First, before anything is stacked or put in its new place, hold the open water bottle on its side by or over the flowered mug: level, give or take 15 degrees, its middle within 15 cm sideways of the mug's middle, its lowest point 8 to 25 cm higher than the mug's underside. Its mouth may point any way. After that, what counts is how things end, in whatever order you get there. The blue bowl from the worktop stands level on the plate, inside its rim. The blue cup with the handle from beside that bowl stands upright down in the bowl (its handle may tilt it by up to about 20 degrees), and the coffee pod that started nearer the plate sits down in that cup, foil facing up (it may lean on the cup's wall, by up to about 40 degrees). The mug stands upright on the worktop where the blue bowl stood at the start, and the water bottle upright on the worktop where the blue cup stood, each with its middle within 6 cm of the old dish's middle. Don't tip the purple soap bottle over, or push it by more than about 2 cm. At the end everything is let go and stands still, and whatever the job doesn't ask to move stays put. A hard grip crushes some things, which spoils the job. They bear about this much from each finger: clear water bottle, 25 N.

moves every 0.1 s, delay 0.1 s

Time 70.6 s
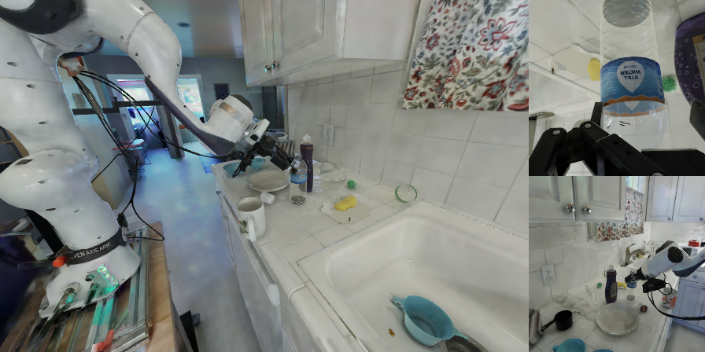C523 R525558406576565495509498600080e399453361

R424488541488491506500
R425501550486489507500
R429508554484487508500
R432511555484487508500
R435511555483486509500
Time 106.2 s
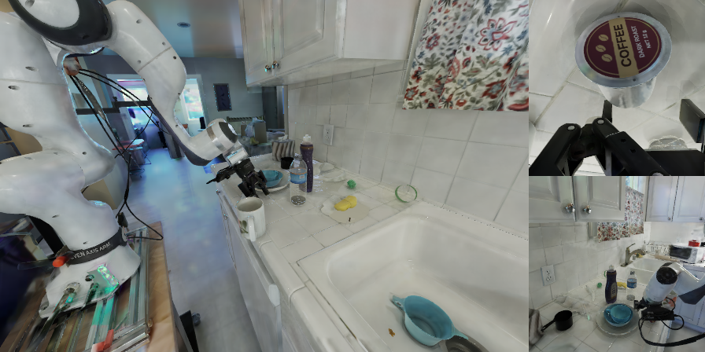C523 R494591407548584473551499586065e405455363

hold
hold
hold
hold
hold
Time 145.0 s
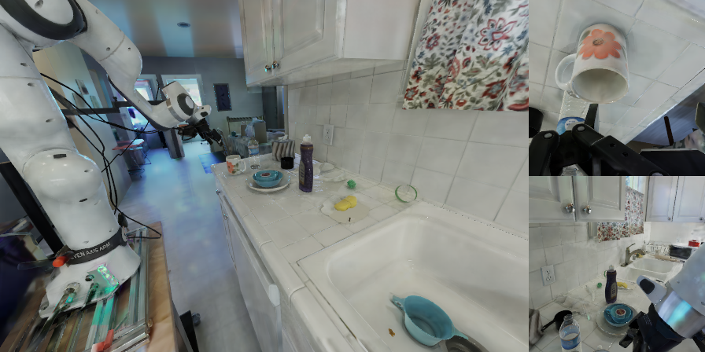C523 R433552494535585540425500566088e381450367

done
